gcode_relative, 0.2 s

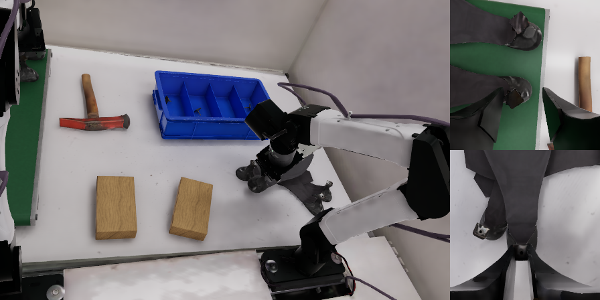R 214 -262 79, 32 -46 -83, -90 -42 -11, 14. L 566 297 116, 71 -7 -70, 6 -99 16, 46. Camera -267 192 715, 61 -39 -69, -25 -92 30

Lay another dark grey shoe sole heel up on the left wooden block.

T1 G91 G1 X0.4 Y9.7 Z36.9 A-0.2 B-0.1 C1.0 S0.0
T2 G91 G1 X1.5 Y-0.4 Z26.1 A0.0 B-0.2 C-0.1 S45.8
